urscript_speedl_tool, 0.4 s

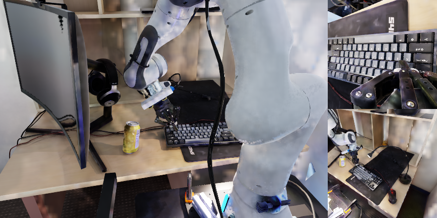R 52 522 792, 52 80 -31, -85 50 -13, 0. Camera 579, 0 47 88, 100 0 0

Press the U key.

speedl(in_tool([-0.017, -0.102, 0.060, 0.00, 0.02, 0.00]), a=5)
rq_move(254)
